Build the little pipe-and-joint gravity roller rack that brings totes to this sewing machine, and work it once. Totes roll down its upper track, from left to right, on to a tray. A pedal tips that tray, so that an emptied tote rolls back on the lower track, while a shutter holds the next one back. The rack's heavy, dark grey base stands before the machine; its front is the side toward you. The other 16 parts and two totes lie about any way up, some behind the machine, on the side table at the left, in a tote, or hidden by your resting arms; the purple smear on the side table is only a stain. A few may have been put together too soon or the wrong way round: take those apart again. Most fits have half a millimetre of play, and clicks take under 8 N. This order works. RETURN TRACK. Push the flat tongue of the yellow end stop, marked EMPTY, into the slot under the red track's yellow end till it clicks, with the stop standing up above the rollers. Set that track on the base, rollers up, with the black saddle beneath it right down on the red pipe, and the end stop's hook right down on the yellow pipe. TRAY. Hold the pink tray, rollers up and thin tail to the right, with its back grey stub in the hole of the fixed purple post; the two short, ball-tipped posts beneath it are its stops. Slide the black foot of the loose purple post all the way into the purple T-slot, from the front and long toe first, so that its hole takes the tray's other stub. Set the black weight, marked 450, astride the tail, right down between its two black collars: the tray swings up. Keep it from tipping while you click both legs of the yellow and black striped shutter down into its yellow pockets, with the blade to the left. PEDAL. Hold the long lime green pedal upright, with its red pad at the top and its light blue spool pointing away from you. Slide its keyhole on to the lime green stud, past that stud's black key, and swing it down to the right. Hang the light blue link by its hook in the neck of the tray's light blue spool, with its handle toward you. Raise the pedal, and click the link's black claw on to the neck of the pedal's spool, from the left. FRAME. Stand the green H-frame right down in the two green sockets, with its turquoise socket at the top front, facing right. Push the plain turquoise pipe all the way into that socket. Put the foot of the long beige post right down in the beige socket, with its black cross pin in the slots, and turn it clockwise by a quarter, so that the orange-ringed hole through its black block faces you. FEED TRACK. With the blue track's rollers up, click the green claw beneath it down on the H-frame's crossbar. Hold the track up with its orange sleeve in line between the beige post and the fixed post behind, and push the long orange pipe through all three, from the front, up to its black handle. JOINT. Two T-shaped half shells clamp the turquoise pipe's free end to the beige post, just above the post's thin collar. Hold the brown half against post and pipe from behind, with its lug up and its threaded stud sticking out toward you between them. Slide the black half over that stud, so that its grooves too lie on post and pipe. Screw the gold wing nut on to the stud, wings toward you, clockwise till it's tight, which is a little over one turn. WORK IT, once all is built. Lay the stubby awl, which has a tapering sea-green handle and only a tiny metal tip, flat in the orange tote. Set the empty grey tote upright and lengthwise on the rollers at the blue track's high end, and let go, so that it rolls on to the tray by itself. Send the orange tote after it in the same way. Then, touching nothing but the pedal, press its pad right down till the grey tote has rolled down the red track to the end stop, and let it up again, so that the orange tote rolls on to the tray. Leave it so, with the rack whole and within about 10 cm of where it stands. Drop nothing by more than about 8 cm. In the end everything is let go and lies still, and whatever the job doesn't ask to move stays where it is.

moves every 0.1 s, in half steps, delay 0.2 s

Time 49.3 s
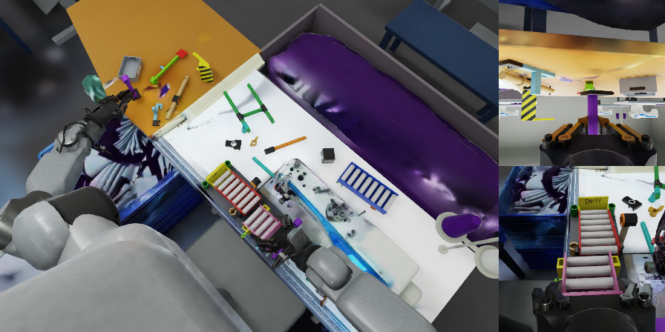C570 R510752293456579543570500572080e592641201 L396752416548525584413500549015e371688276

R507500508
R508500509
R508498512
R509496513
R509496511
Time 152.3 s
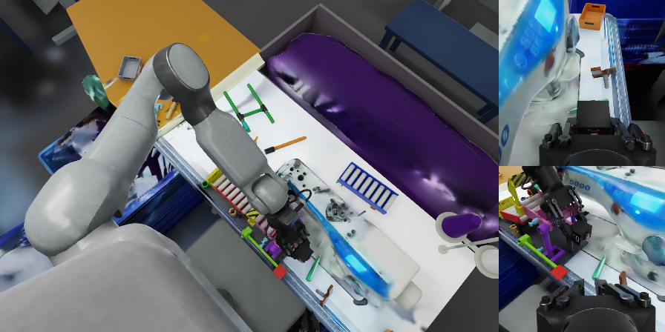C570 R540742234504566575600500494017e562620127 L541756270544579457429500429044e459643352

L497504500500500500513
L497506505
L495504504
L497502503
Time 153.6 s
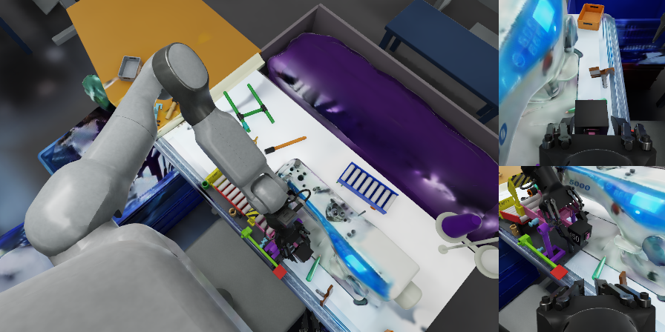C570 R540742234504566575600500494017e562620127 L540755270543579456429500429058e456641353

L468436533
L464434528
L445418513503490497500e408466516
L429404500505480496500e384470509
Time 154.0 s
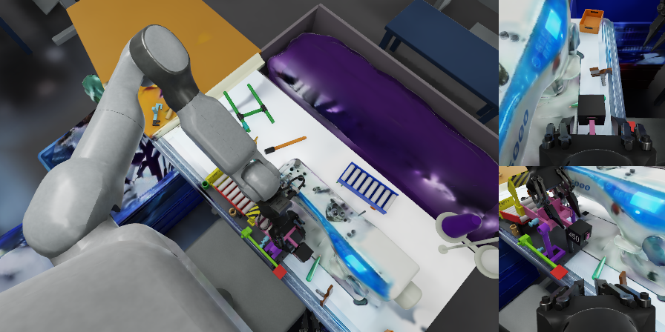C570 R540742234504566575600500494017e562620127 L532741278544579458431501428058e440632356

L422394501497480484500
L429394524494482471500
L427420560490482464500
L432436577486486456500
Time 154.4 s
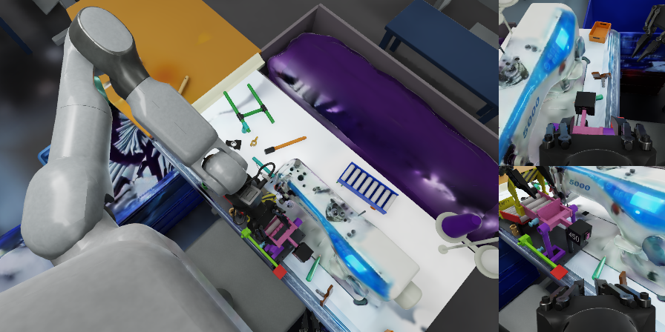C570 R540742234504566575600500494017e562620127 L519724283558574465442508419058e413628353

L433468600489484462500
L433488613491484468500
L431504619496486477500
L428516622500486484500
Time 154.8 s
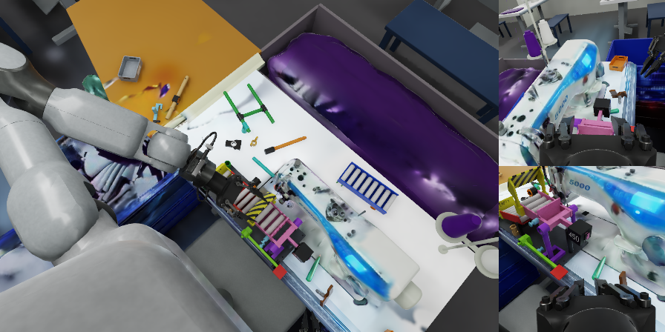C570 R540742234504566575600500494017e562620127 L506713299580549465452516414058e374628335

L424520618502486490500e461486452
L419526617506486498500e474478467
L415526610508490503500
L414524608508490506500
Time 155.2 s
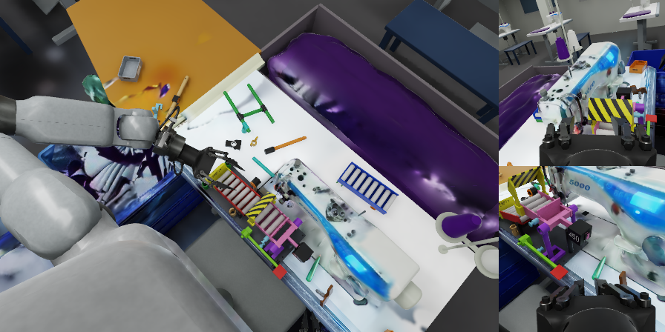C570 R540742234504566575600500494017e562620127 L490717321586543472461520410058e361628320

L414522608508490509500
L412522607509490511500
L412522607510492512500e497484497
L411524605509492513500e504482507
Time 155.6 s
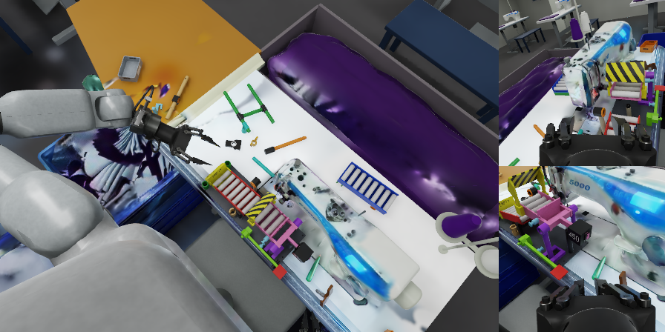C570 R540742234504566575600500494017e562620127 L472722341584549479464523409058e357625315

L408528602506492516500
L409530599506492516500
L410534601505490515500
L410536598502490514500
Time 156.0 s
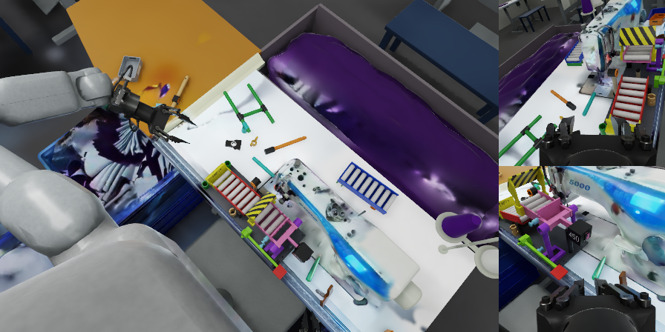C570 R540742234504566575600500494017e562620127 L453727361579559485466523409058e358624316

L408546592499488514500
L405550589496486514500
L403558583493486514500e546506560
L403562583492484512500e559514568
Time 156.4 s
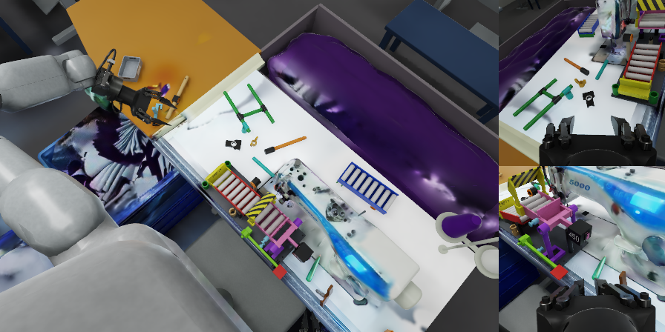C570 R540742234504566575600500494017e562620127 L436736378575566490471518406058e363625323

L399570576489480512500
L396574573486478512500
L391582564483476514500
L390584562483474514500
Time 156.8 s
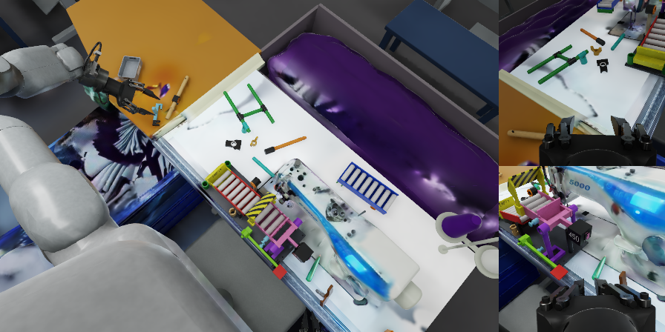C570 R540742234504566575600500494017e562620127 L418748393573568494485508402058e375632335

L429550537492484509500
L463522518499496508500e514540498
L491500511
L505498506
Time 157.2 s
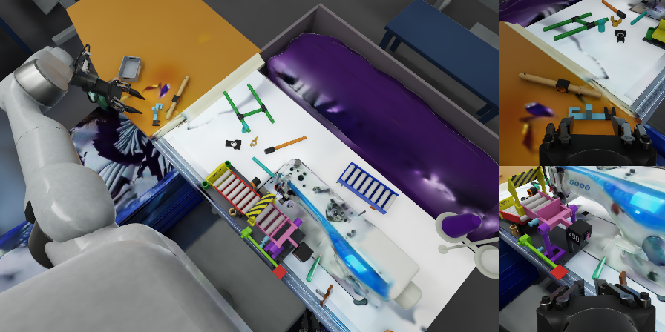C570 R540742234504566575600500494017e562620127 L404759400569573496495499400058e386646342

L504500502
L504500502
L504500502
L504500502
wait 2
L513512500500500497477
L523522499500502497477
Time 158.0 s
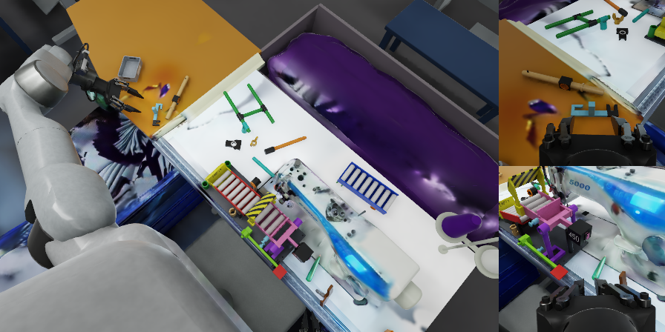C570 R540742234504566575600500494017e562620127 L405759400569573496495499400058e387648342

L526530494500502500485
L526526499
L525526495
L526526494e509526495
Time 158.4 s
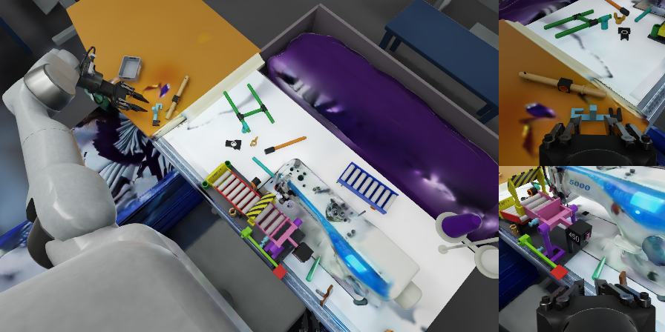C570 R540742234504566575600500494017e562620127 L409763401569572497495500400036e388651342

L519522494e505524493
L515512503
L508508501
L504506499
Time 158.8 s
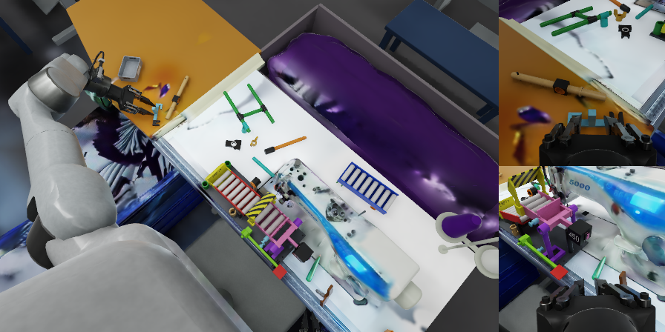C570 R540742234504566575600500494017e562620127 L414768400570572496495500400036e389653342

Le503510497
Le503510497
Le503510497
Le503510497
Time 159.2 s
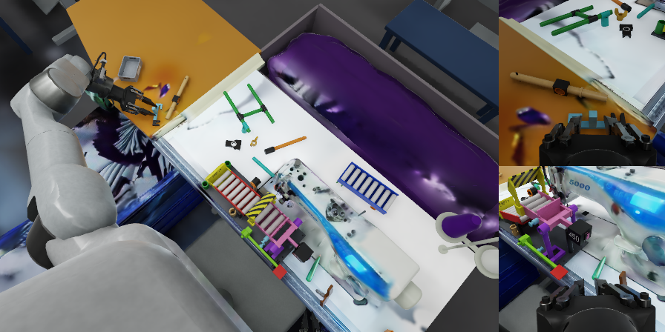C570 R540742234504566575600500494017e562620127 L415768400570572497495500400036e390654342

Le504510499
L499500498499502498464e503510497
L497500500500502500464e503510497
L498500504503500500477
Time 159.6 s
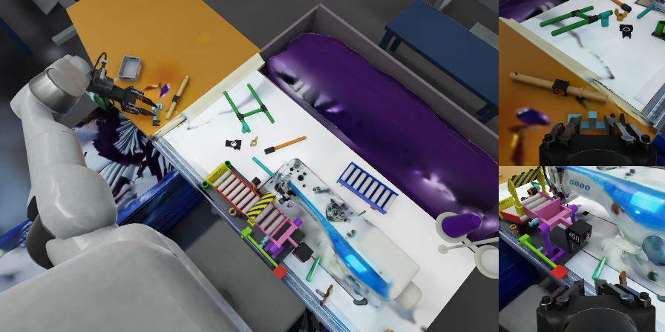C570 R540742234504566575600500494017e562620127 L415769400570572496494499400017e390654341

L500498500500500500489
L500500497499500498489
L499500498499500498489
hold
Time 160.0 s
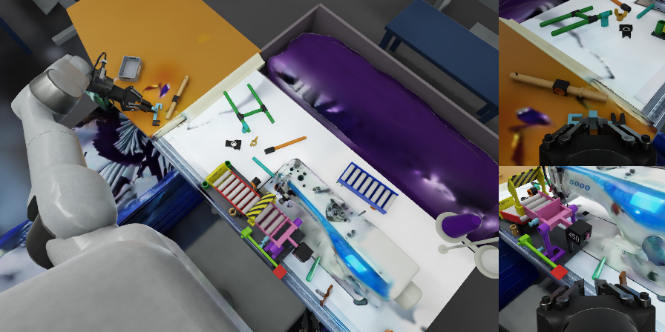C570 R540742234504566575600500494017e562620127 L415768400570571496495500400011e390655341

hold
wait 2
L500482500
L500464500
L511450472506498500490
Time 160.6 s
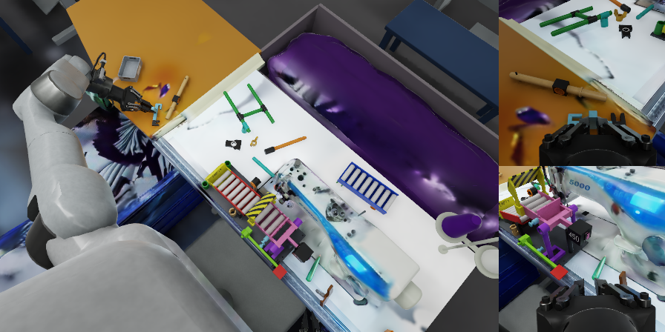C570 R540742234504566575600500494017e562620127 L415768400570571496494500400011e387651340

L526448438508496501490
L560456391509494495490
L582472374513494491490
L593476365518502490490
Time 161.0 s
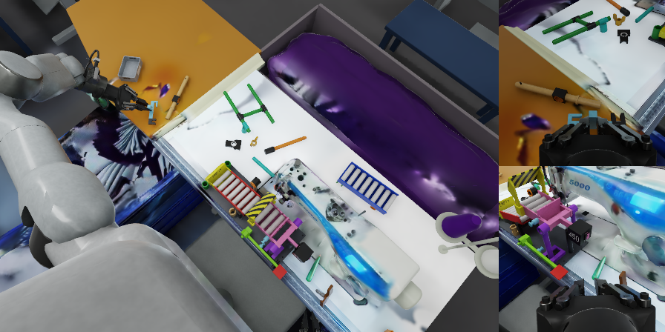C570 R540742234504566575600500494017e562620127 L416758393568573506499509400011e376632336

L591476372525504492490
L588476378530510495490
L586476376533518495490e498464491
L583470382537528494490e507474505
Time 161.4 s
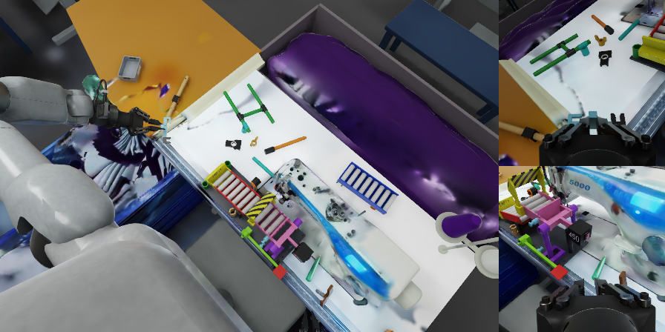C570 R540742234504566575600500494017e562620127 L433754371571568519496531405011e366619328

L577470381539536496490
L569464391537540494490
L562462391536542493490
L556456397533546490490
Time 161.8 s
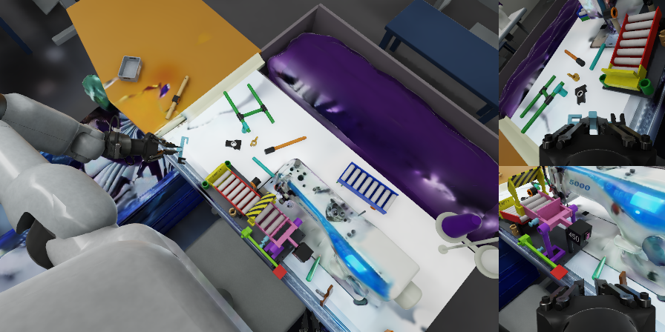C570 R540742234504566575600500494017e562620127 L449747349578559520475558423011e366615327

L556452394529548488490
L555450401524546482490
L555448398517546477490
L556456397513544473490
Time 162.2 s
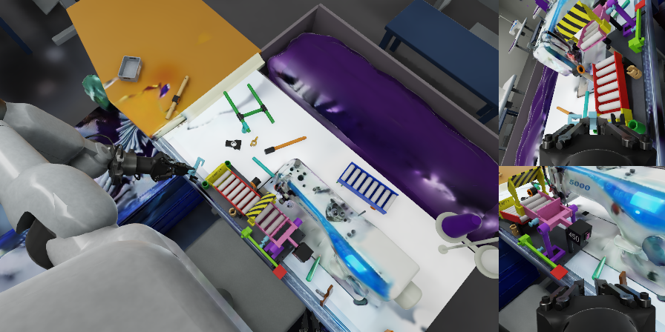C570 R540742234504566575600500494017e562620127 L462737328588547503460577451011e367615328

L561458395511540470490e522538529
L563480396508532469490
L568494395505526466490
L569524399508516469490
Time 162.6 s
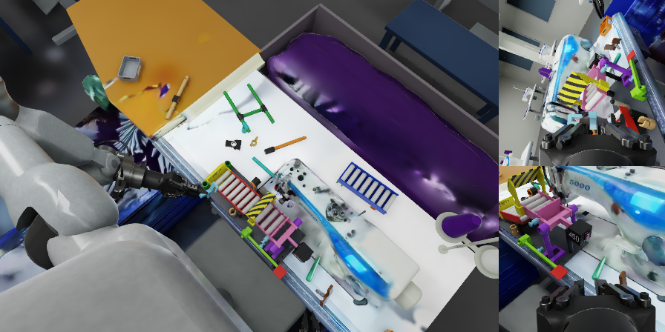C570 R540742234504566575600500494017e562620127 L475729306594528479467590470011e371625332

L564548409511508472490
L559566418513500478490
L556578436518490484490
L545572454518486490490e538616470
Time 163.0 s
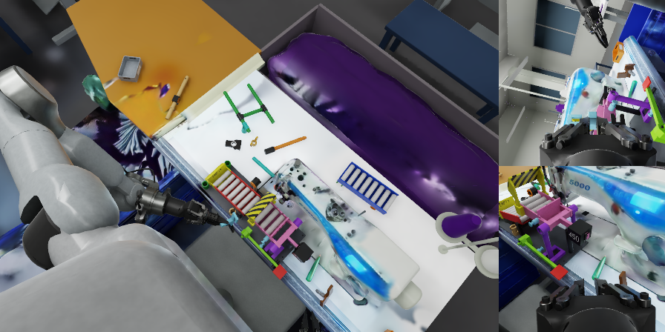C570 R540742234504566575600500494017e562620127 L490735287596509474486597481011e380649336

L538564467518484493490e524596461
L533554490520480496490
L532542494519478497490
L527532503519478497490
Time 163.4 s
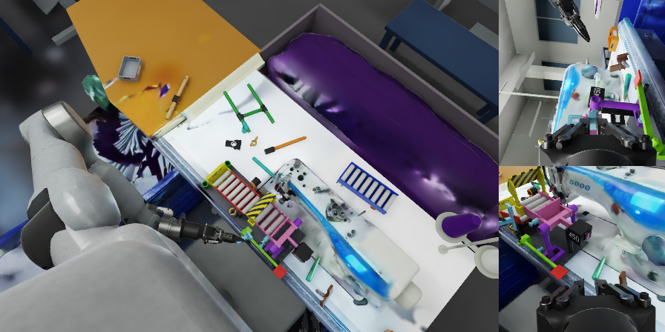C570 R540742234504566575600500494017e562620127 L500747280599505487494600493011e388671331

L525524505517478498490
L514516507510486499490e494528468
L503508500e489510481
L497506505
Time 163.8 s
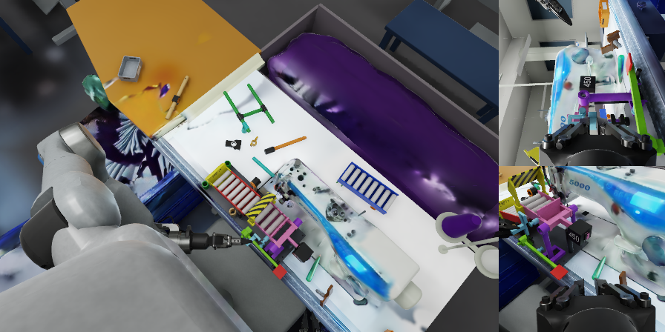C570 R540742234504566575600500494018e562620127 L505751280600503501497600504011e391680325

L500504503
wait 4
L501506502
L504510505
L504510505
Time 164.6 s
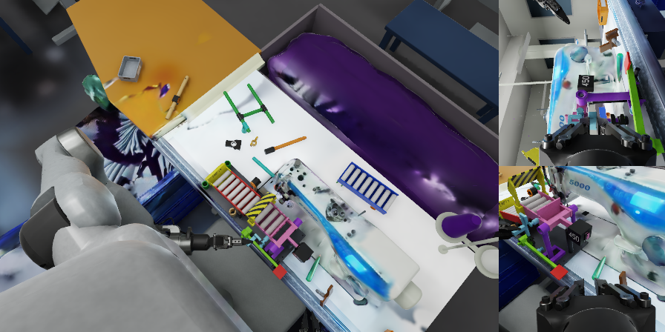C570 R540742234504566575600500494018e562620127 L504753281600504501496600504011e390682323

L504510505e489506484
L505512503e485508479
L501512504
L501512502
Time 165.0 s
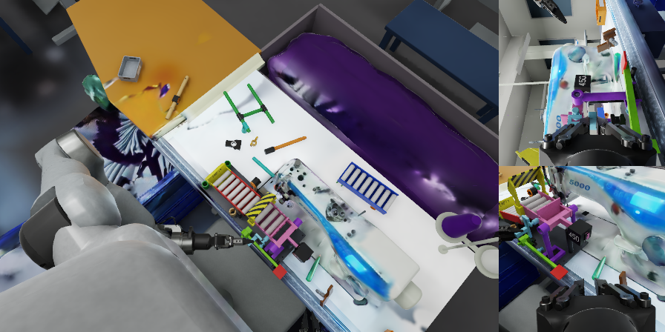C570 R540742234504566575600500494018e562620127 L505755282600504501496600504011e389683321

L502514499
L502512499e490506482
L500512500e485506479
L500514500
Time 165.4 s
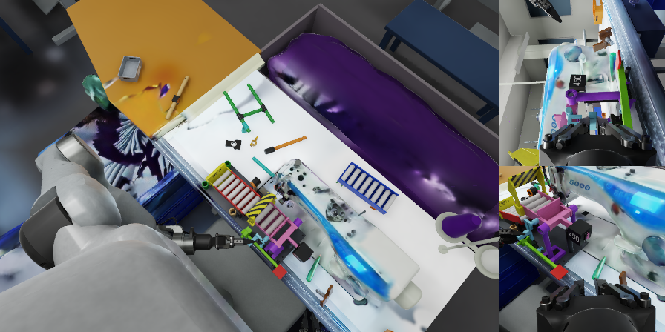C570 R540742234504566575600500494018e562620127 L506758282600504501496600504011e389685318

L502512499
L505506496
L508504493
L509502492e489506481
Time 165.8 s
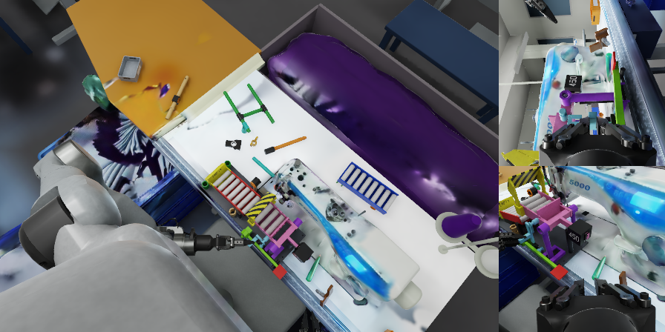C570 R540742234504566575600500494018e562620127 L506760281600504502496600504011e387686315

L509502492e486506478
L509502492
L509500492
L509500492
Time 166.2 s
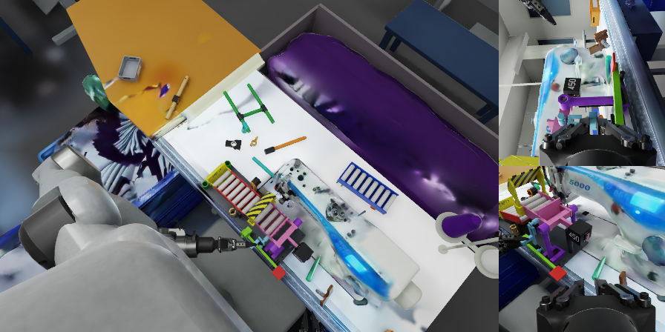C570 R540742234504566575600500494018e562620127 L508760279600504502496600504011e387688312

L509500489
L509500489e490506479
L505500496e487502482
L502498496
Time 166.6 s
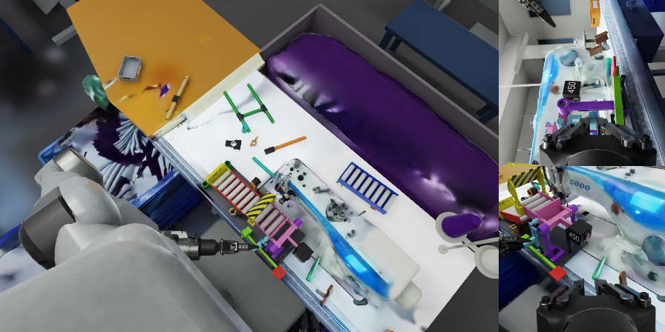C570 R540742234504566575600500494018e562620127 L509761278600504502496600505011e387689311

L502498496
L502498496
L502498496
L502498496
L502498496
L502498496
L497496500492500494490
L493494504484500485490
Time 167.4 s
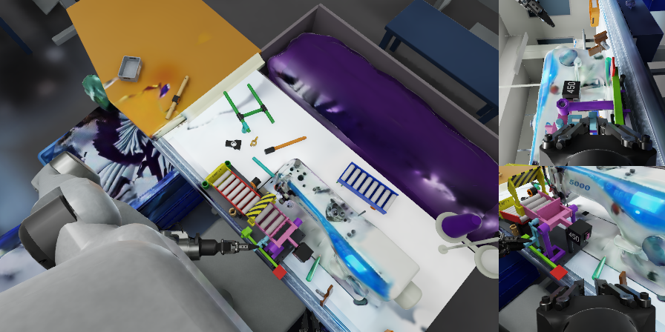C570 R540742234504566575600500494018e562620127 L509761278600504502496600504011e386689309

L491496505482502482490
L492496507483502483490
L494494508483500483490
L492492507484498482490
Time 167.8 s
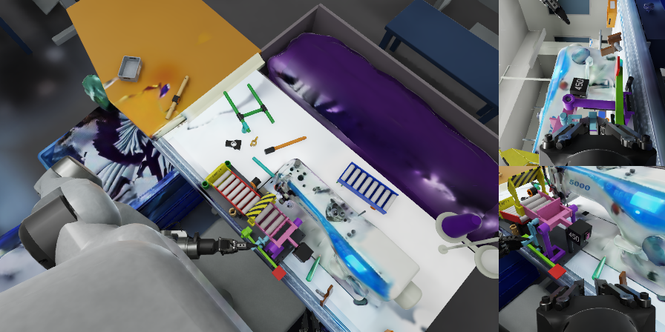C570 R540742234504566575600500494018e562620127 L508759279600491502509599490011e388692306

L494492505491500489490
L495490504
L497484503497500497490e486494493
L497486503e487496490
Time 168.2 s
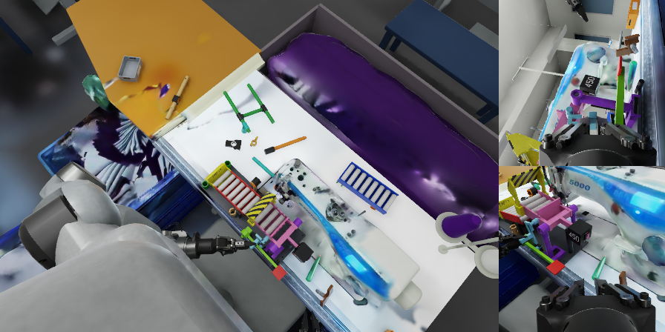C570 R540742234504566575600500494018e562620127 L507757280599485502516597484011e388694304

L495486504
L495484504
L495482504503500500490
L497486503
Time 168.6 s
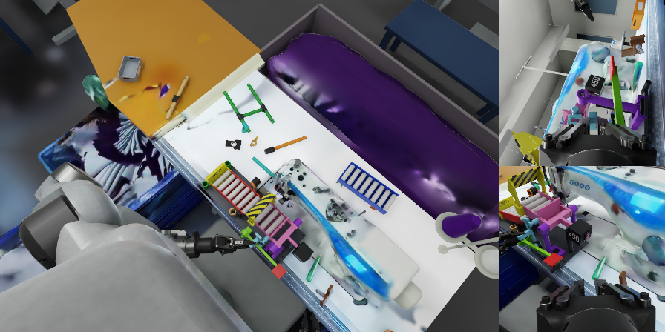C570 R540742234504566575600500494018e562620127 L507754280599484503517597482011e386692304

L497486503507500505490
L498484501512500511490
L498482501511500509490
L497482500512500511490
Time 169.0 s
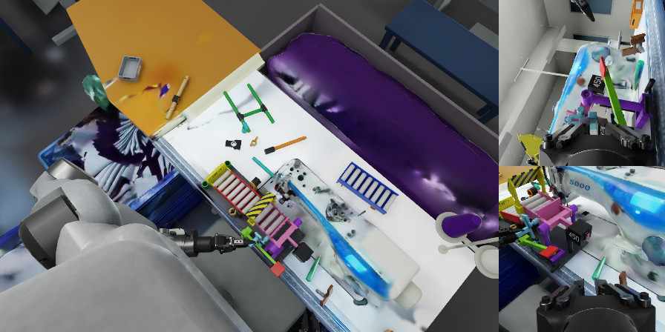C570 R540742234504566575600500494018e562620127 L507752281599488502512599488011e384689306

L497484497515500514490
L499486498509500511490
L499492498
L497496500e492498494
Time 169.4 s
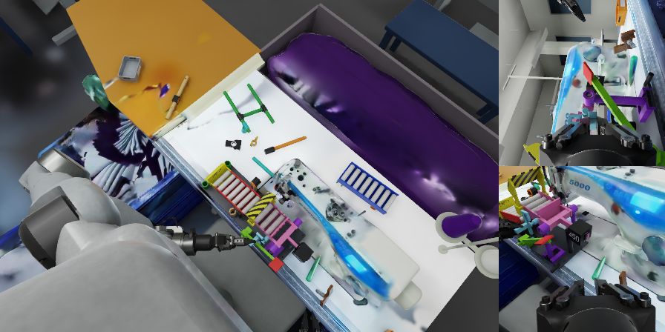C570 R540742234504566575600500494018e562620127 L507750281600497502503600496011e381685310

Le493500492
hold
hold
hold
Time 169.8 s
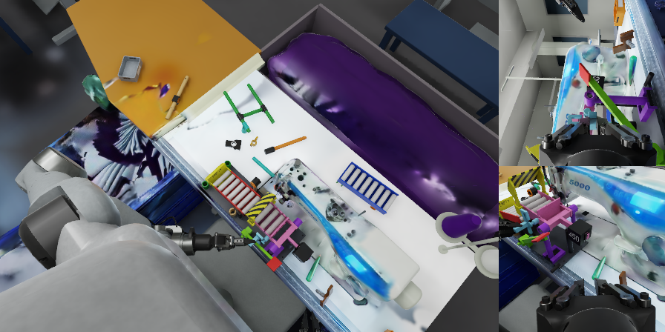C570 R540742234504566575600500494018e562620127 L506749281600497501503600496011e380683310

L503500497509500508490
L506500495517500514490
L505496493517500517490
L508496493518502518490
L508500493512502511490e484492490
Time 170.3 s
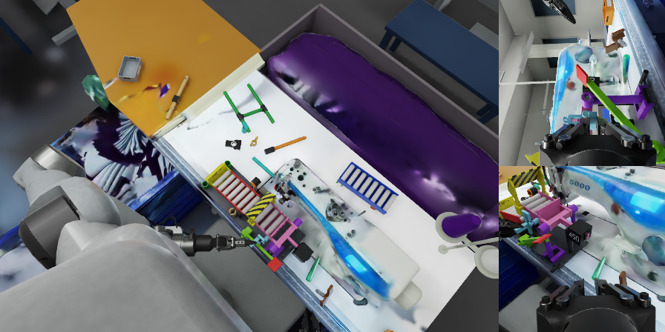C570 R540742234504566575600500494018e562620127 L507750280600506502494600506011e379682311

L505502493504500505490e484502475
L503508497496498498490
L503512497491500492490
L502512499493500492490
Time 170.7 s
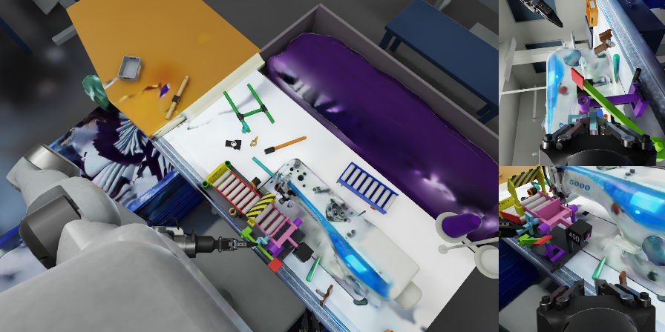C570 R540742234504566575600500494018e562620127 L508750279599510502490599510011e377681309

L500514500495500494490e497514471
L500514500493500492490e497516469
L500512500496500495490
L500512500497500497490
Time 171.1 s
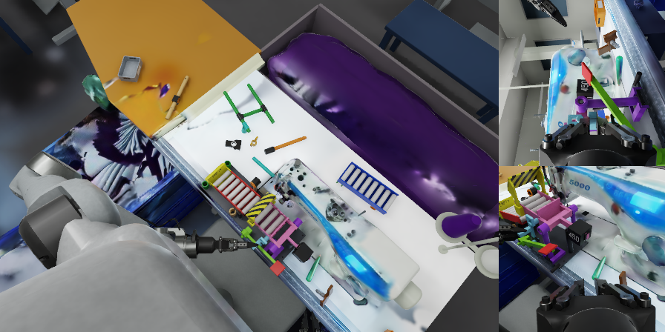C570 R540742234504566575600500494018e562620127 L508753279600504501496600505011e378684306

L500514500493500495490
L500514500
L500508500
hold
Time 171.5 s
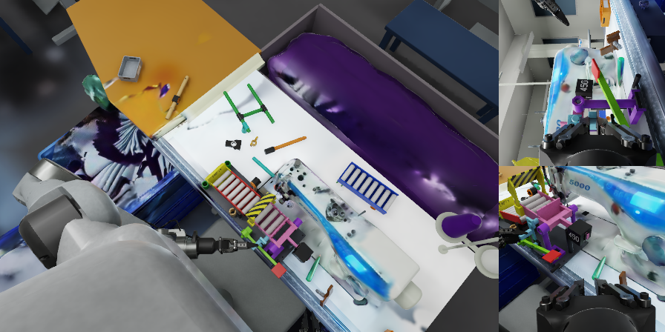C570 R540742234504566575600500494018e562620127 L509755279600502501498600501011e378686303

hold
hold
L500502500502500499516
L500502500500500500516
L500502500500500500513
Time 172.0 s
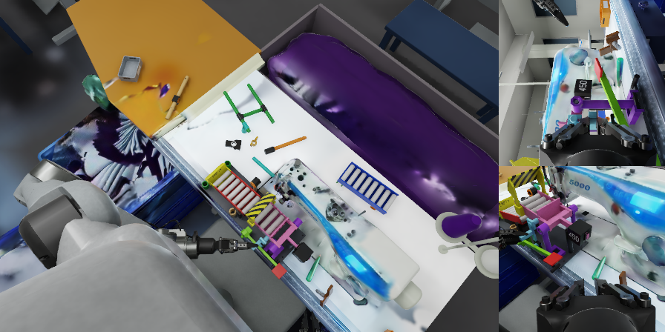C570 R540742234504566575600500494018e562620127 L509755278600501501499600502013e379687303

hold
hold
hold
hold
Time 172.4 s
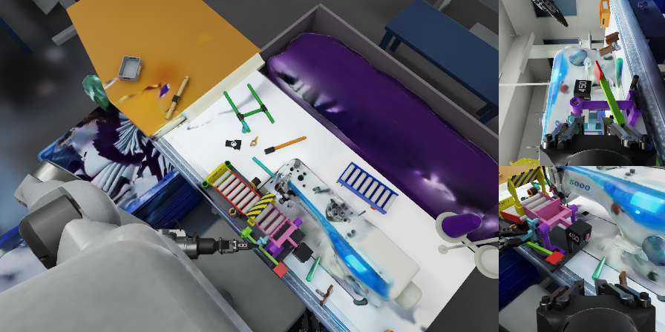C570 R540742234504566575600500494018e562620127 L509755278600501501499600502026e378687303

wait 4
L490498498498500501512
L480496498498500501512
L453496498498500501508
L433498499
L430480529508504493500
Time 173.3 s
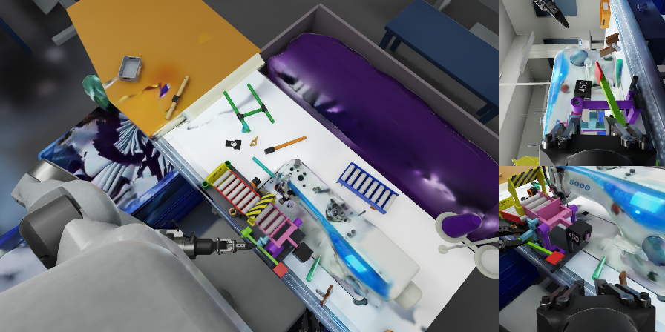C570 R540742234504566575600500494018e562620127 L504754278600501501499600501037e376684304

L437456559515506487500
L456450596526504488500
L471448604532504491500e481444540
L491454618541502499500e485442541
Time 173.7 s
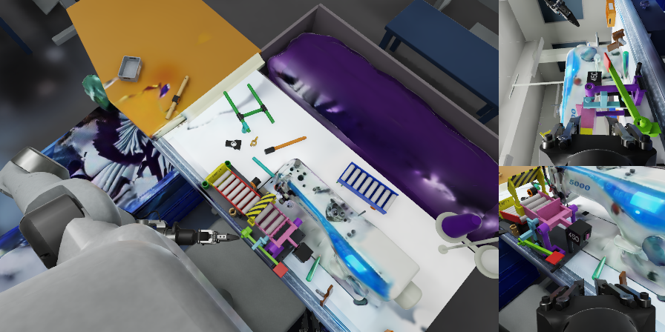C570 R540742234504566575600500494018e562620127 L491747288600494498506599511037e372675310

L502466625545498506500
L511484627547496515500
L519498626551496520500
L523510625548498522500
